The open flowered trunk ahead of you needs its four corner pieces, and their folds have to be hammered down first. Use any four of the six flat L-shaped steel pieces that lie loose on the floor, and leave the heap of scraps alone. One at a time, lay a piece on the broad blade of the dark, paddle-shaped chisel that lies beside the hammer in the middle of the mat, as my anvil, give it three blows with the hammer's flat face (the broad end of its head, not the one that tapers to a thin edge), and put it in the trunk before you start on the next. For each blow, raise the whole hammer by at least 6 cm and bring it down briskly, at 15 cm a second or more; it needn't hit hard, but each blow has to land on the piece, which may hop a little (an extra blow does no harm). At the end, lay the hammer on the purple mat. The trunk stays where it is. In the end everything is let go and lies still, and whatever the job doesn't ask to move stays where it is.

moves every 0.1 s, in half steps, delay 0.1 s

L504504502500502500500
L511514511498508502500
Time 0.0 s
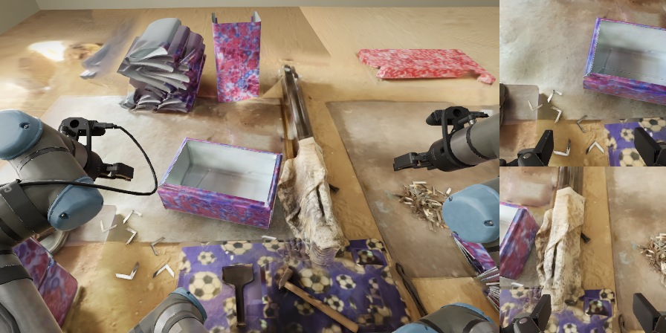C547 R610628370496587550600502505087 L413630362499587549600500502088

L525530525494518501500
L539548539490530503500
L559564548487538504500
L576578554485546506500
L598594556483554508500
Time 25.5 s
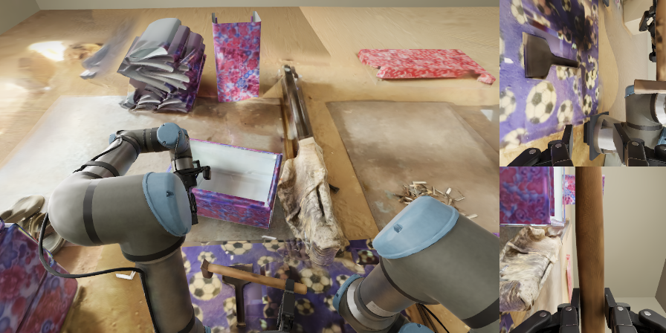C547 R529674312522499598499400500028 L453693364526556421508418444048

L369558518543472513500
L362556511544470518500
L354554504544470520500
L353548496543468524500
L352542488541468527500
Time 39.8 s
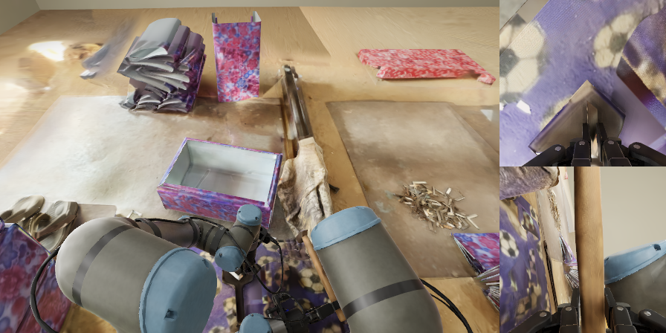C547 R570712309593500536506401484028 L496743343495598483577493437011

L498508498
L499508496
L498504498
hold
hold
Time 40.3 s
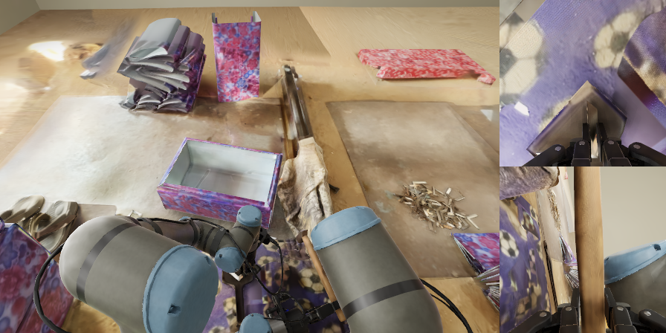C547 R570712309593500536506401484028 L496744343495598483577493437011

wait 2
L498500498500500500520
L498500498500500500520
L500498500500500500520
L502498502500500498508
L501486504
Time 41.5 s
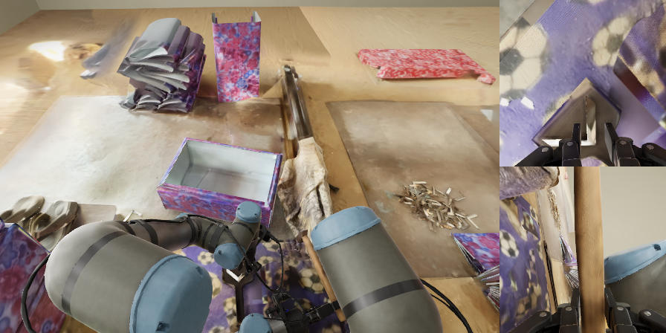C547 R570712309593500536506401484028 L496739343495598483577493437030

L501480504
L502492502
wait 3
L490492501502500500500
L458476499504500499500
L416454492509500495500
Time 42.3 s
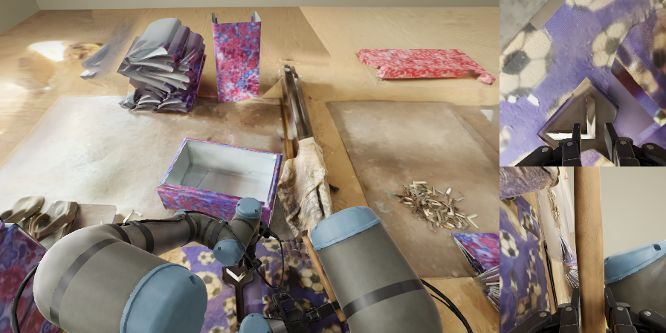C547 R570712309593500536506401484028 L495735344496599484577493437030

L384444479513500494500
L371446466517500494500
L375460454517500496500
L393474450517500496500
L419488456512500498500
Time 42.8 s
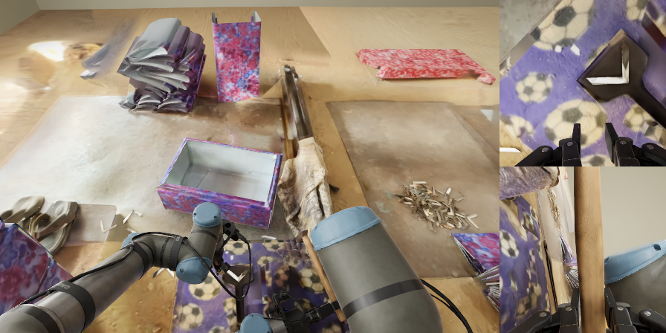C547 R570712309593500536506401484028 L470724338500600495577497436030

L450496468508500499500
L478500485
L495500493
hold
hold
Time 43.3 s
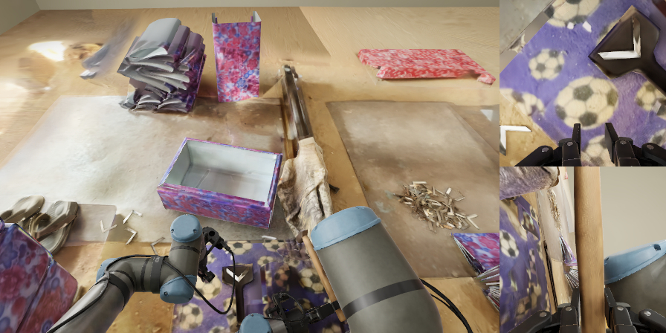C547 R570712309593500536506401484028 L461723333501600500577500436030

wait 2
R487498508496490500490
R451492524488462501490
R399482536478426501490
R357474529474406501490
R350474510476408497490
R388480496484436496490
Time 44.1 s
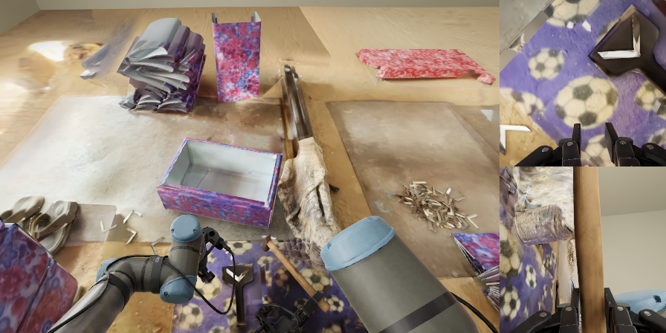C547 R551709314568507573510400501028 L461723332501600500577500436030

R446490493494468497490
R486496496498492500490
R500498500
hold
hold
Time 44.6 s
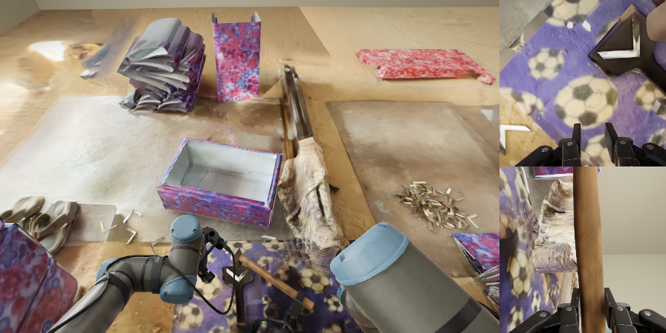C547 R541708313551511585507401508028 L461723332501600500577499436030

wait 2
R498512498507502511490
R499524494513504522490
R499532492518504530490
R499532492518504530490
R499532494518504530490
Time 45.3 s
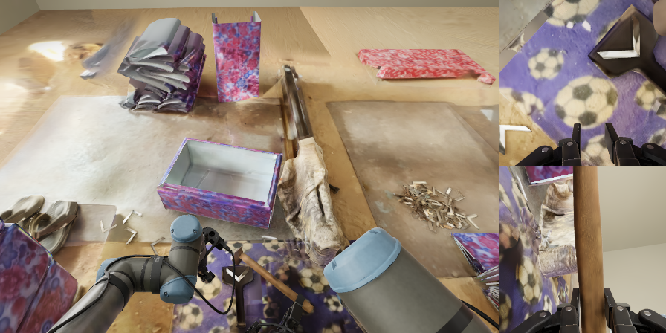C547 R541711313551511585521402500028 L461723332501600500577499436030

R499532494518504530490
R499532494518504530490
R499532494519504529490
R499532494519504529490
R497532492518502530490
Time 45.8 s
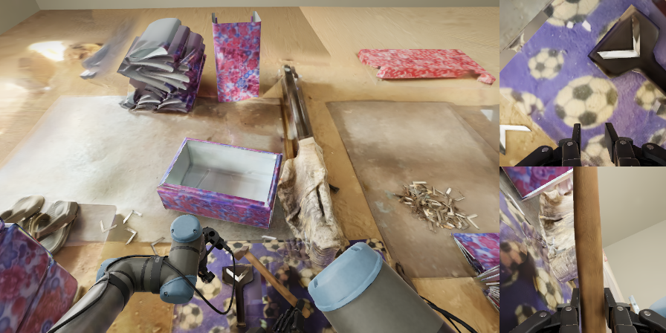C547 R540719311551511585546413483028 L461723332501600500577499436030

R499532494518502530490
R500534498519504529490
R502522500487498476490
R500510500457492426490
R500500498433486389490
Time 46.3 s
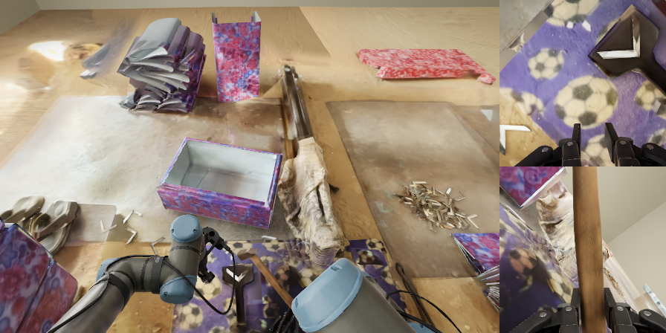C547 R540725311551510585549415481028 L461723332501600500577499436030

R500500500435488391490
R500488500467494443490
R500476500500500500490
R500468498517504528490
R500468500512502520490
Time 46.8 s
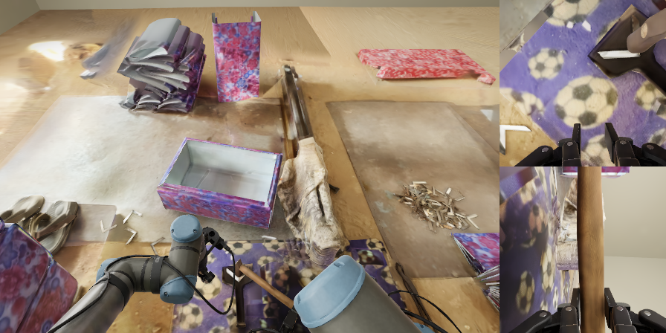C547 R540722311551511585505401510028 L461723332501600500577499436030

R500468500505502507490
R500468500
R500468500
R500468498
R500468498
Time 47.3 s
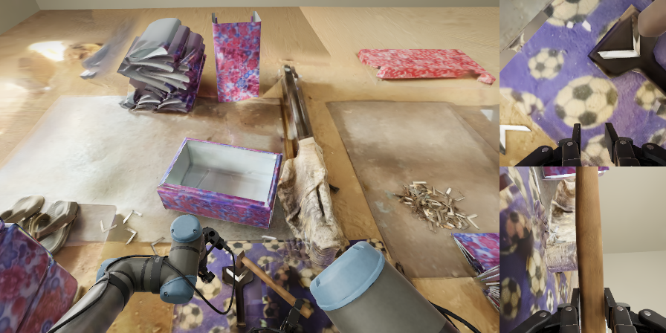C547 R540715311551510585510401506028 L461723332501600500577499436030

R500468498
R498468500
R498468500
R498480500
R500492500
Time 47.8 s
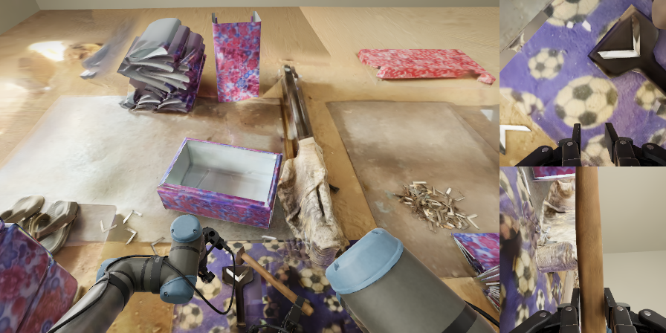C547 R540707311552510585510401506028 L461723332501600500577499436030

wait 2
R495500491
R492500483
R489502478
R491502479
R494514487507500511490
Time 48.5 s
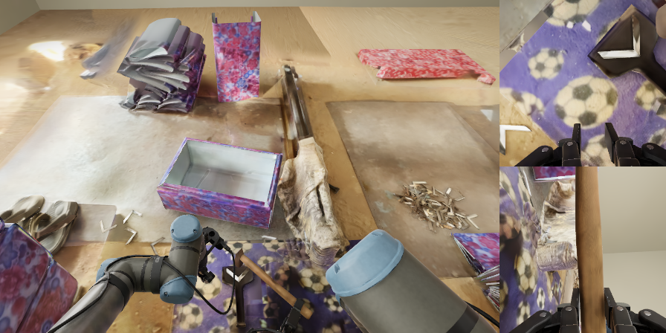C547 R539708308551510585510401506028 L461723332501600500577499436030

R499524494513502522490
R500532500517504528490
R500532500517504528490
R500532500517504528490
R500532500519502529490
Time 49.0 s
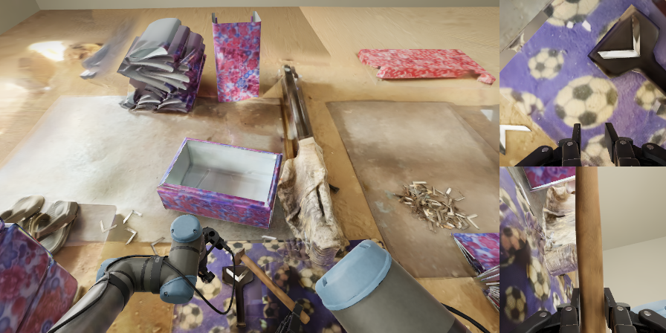C547 R538714307551511585530405494028 L461723332501600500577499436030

R500532500519502529490
R500532500519504529490
R502534500517504528490
R500534500517504526490
R502532500517504528490
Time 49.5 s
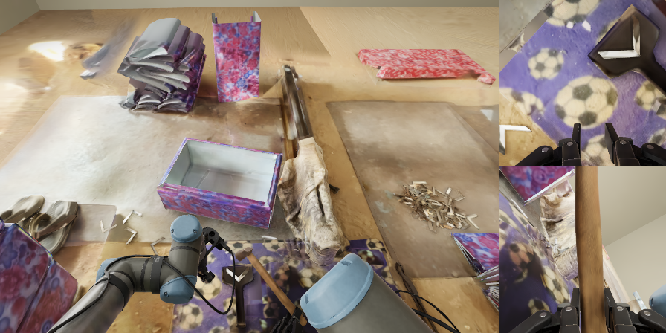C547 R538721307551511585548415482028 L461723332501600500577499436030

R500532500517504528490
R500520500487496478490
R500510500457490424490
R500500500435486389490
R500500498435488389490
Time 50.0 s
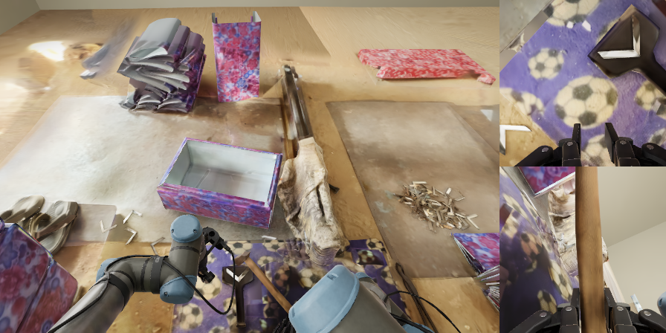C547 R538725307551510585533406492028 L461723332501600500577499436030

R500488500466494445490
R500478500500500500490
R502468500517504528490
R502468500512502518490
R500468500505500507490
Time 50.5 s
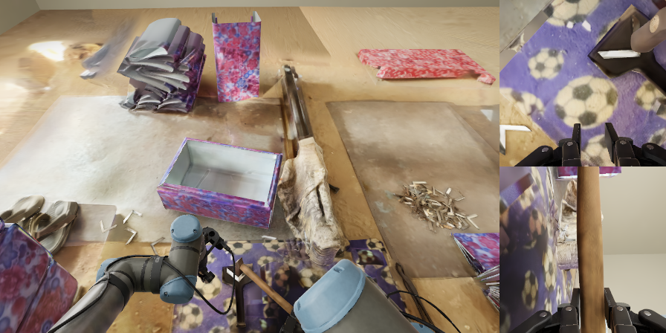C547 R538721307551510585509401507027 L461723332501600500577499436030

R500468500
R500466500
R500468498
R498468498
R498468498
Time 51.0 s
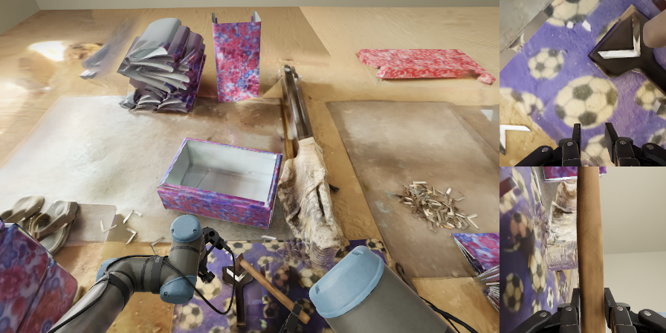C547 R538714307551510586510401506027 L461723332501600500577499436030

R500466500
R500468500
R500492500507502511490
R498516498511504522490
R500532500516504530490
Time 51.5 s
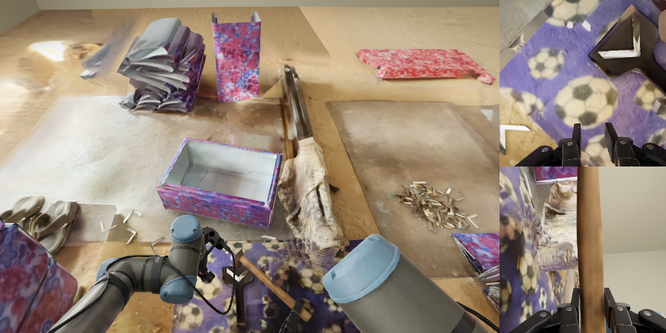C547 R538709307551510585514401503027 L461723332501600500577499436030

R502532500517504528490
R502532500519504529490
R500532500517504528490
R500532500517504528490
R500532500517502528490
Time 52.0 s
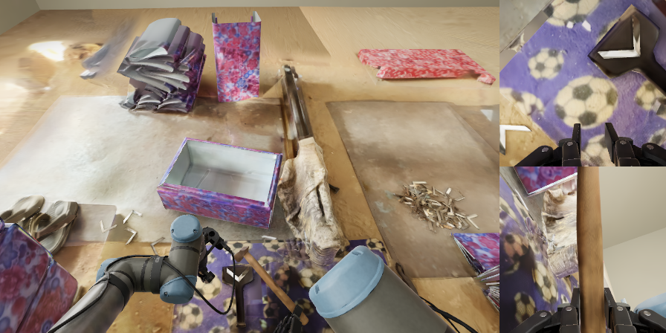C547 R538717307551511585539408489027 L461723332501600500577499436030

R500532500519502529490
R502532500519504529490
R502532500517504526490
R502534500517504526490
R500522500487496476490
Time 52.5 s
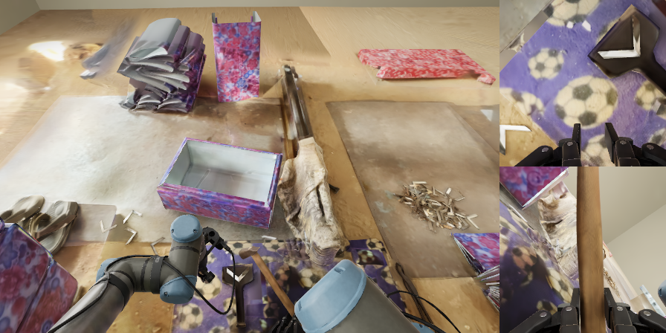C547 R538724307551511585557422475027 L461723332501600500577499436030

R500510500457490426490
R498500500433486391490
R500500500435488391490
R500488500468494446490
R502476498500500498490
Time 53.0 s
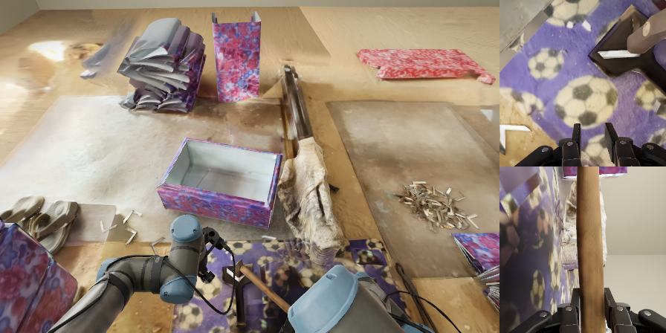C547 R538725307551511585502401512027 L461723332501600500577499436030

R502468498517504528490
R500468500512502518490
R500468500505502509490
R500468500
R500468498
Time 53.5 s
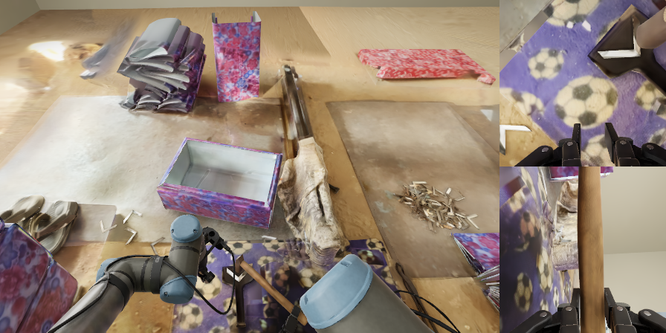C547 R538718307551510585510401506027 L461723332501600500577499436030

R500468500
R500468500
R500468500
R498480500
R498490498
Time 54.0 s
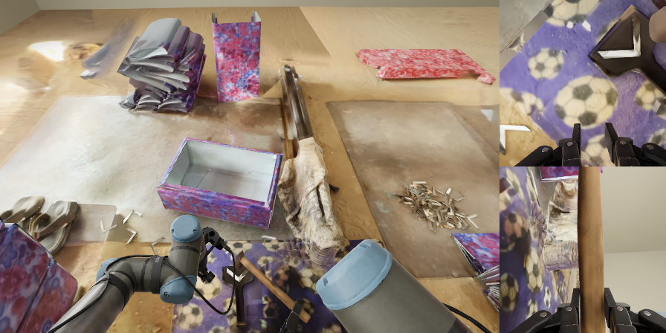C547 R538711307551511585511401506027 L461723332501600500577499436030

hold
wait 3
R521502507502512500490
R572506523508540501490
R633510531516574500490
R663510518522594499490
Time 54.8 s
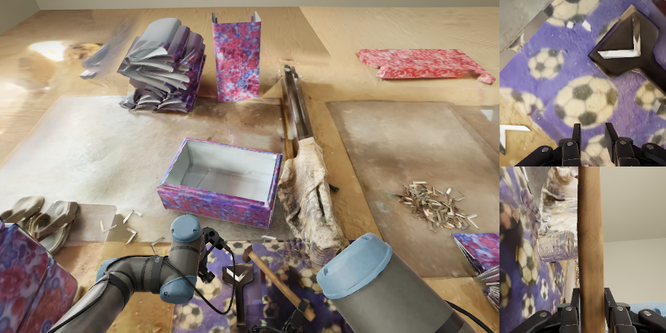C547 R546711309564509577512401501027 L461723332501600500577499436030

R650506496523590497490
R600504488517564496490
R547502492508530497490
R512502498502508498490
hold
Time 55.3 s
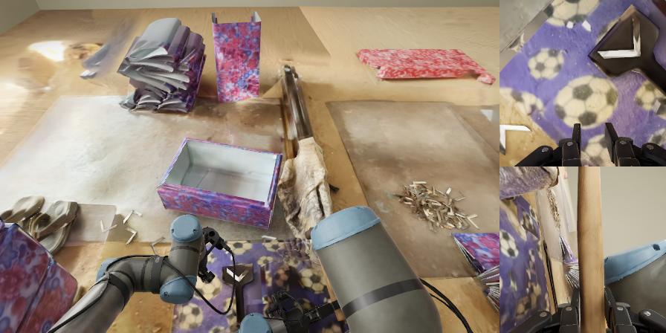C547 R570712309593500536506402484027 L461723332501600500577499436030

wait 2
L505502505
L522504515496500501500
L549512530492500501500
L575522542488502501500
L597538544486502502500
L612554540485500504500
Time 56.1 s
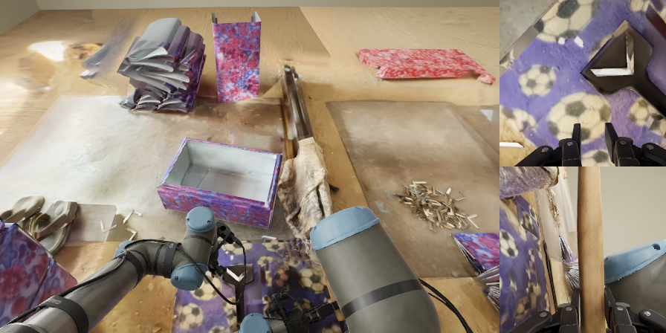C547 R570712309593500536506401484027 L471726338500600494577496436030

L617566531485500506500
L611572518487500506500
L592564507489502507500
L560546501493500505500
L528522501
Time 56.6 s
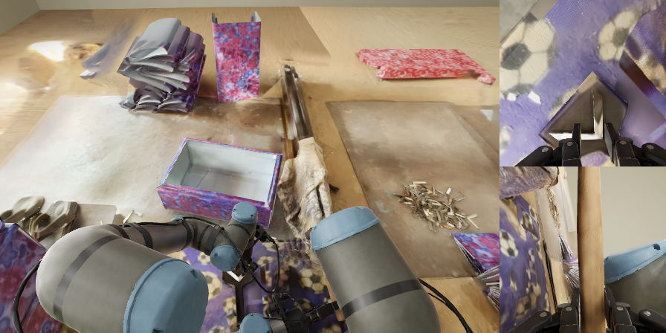C547 R570712309593500536506401484027 L495740343495599484576494436030

L506506501
hold
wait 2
L498486498502500498500
L493450495508500497500
L484408486515500494500
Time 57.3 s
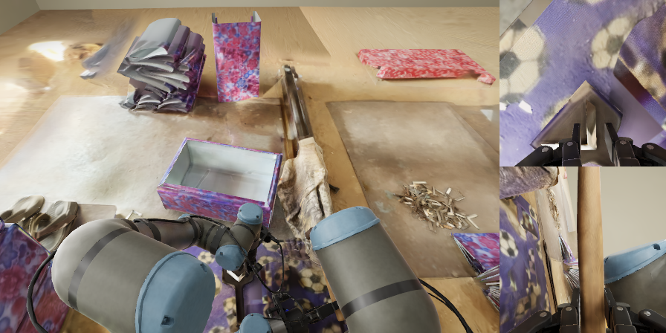C547 R570712309593500536506401484027 L497740343495599484577494436030

L475382475519500494500
L470382466519500492500
L472400466519502494500
L479436475513500496500
L490472487
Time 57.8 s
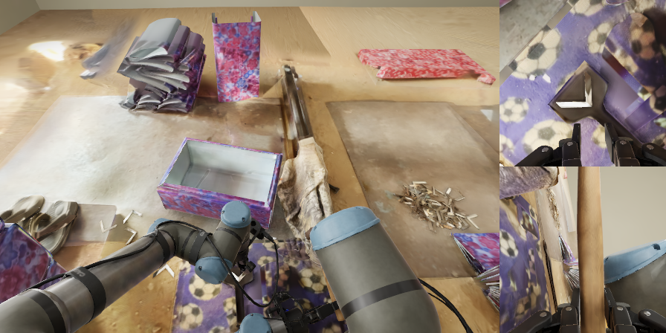C547 R570712309593500536506401484027 L491716337500600499576499435030

L497496496
hold
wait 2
L502510502498502502500
L510536513492502503500
L521570527485504504500
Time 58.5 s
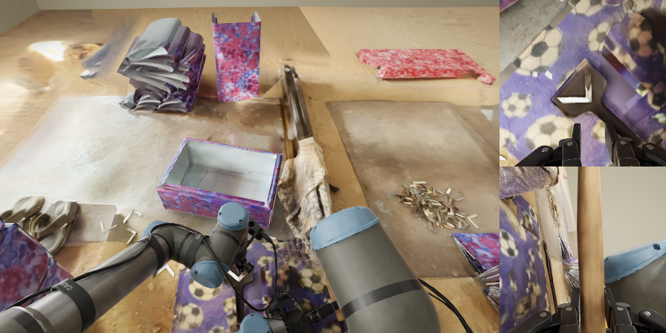C547 R570712309593500536506401484027 L491716337500600498576499435030

L528600536481504506500
L528612532481506506500
L523606523481504506500
L515576512487504504500
L507536507494502501500
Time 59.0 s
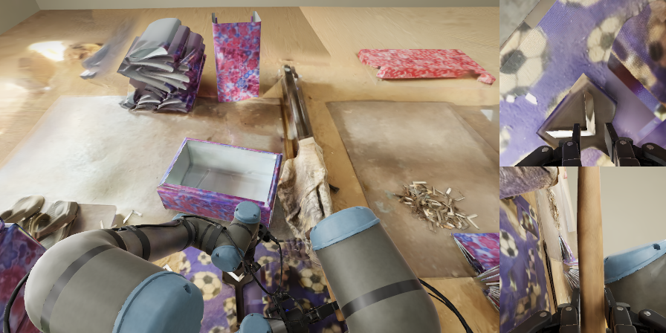C547 R570712309593500536506401484027 L496737342495599485574493433030

L504508502
hold
hold
hold
L498486502502500500500
L490452497508500499500
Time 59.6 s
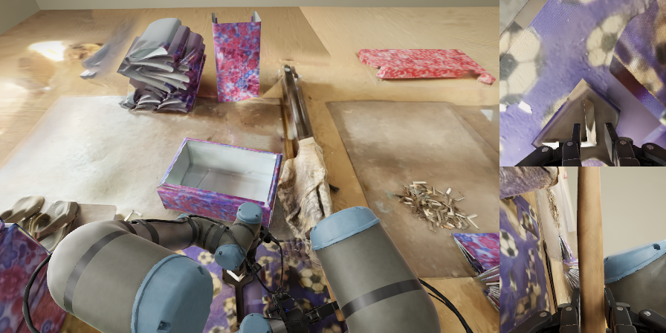C547 R570712309593500536506401484027 L497740343495598483574492433030

L481412488515500496500
L473388474519500492500
L470388468521500493500
L472406466519500494500
L479438475512500498500
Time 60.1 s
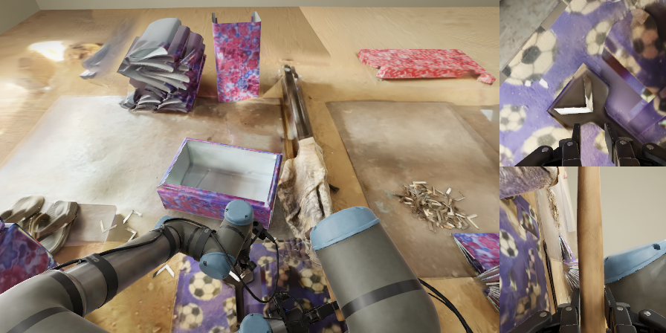C547 R570712309593500536506401484027 L492720339499600496573498432030

L490474487
L495494495
L498502498
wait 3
L502512502498500502500
L510536513492500503500
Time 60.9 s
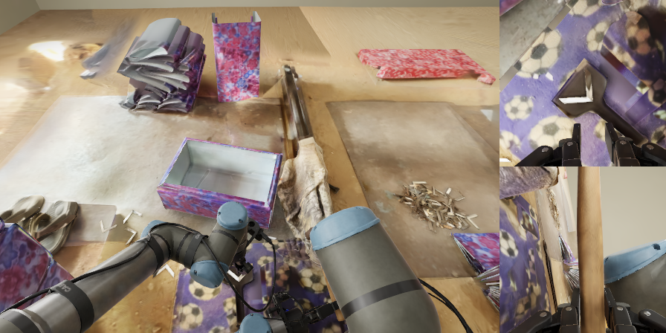C547 R570712309593500536506401484027 L490714336500600500573500432030

L523570527485500504500
L530598536481500506500
L531614530481498506500
L526608521483498506500
L517576512487498504500
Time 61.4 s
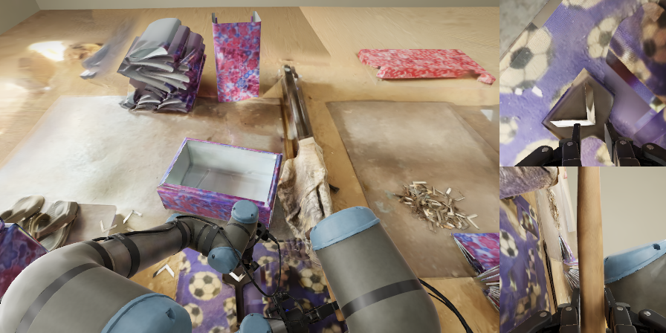C547 R570712309593500536506401484027 L495733342496599487574495433030

L509536507494500501500
L504508502
hold
hold
hold
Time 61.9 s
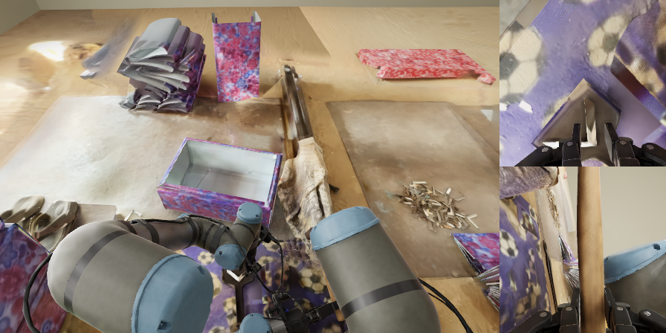C547 R570712309593500536506401484027 L497740343495598483574493433030

hold
L498486500502500500500
L491452495508500497500
L482412486515500496500
L475388477519502492500
L471388470521502495500
L472406468519500494500
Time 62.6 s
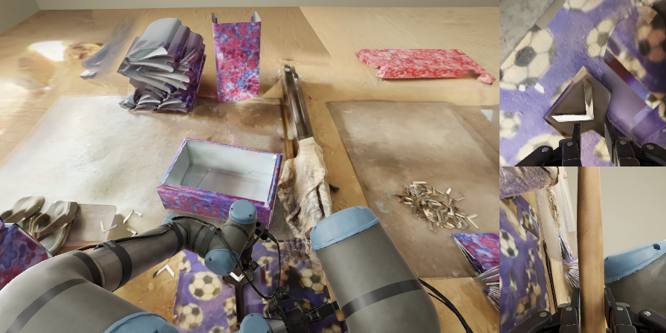C547 R570712309593500536506401484027 L493724340498600493574497433030

L479438475512500498500
L490472487
L497494496
hold
hold
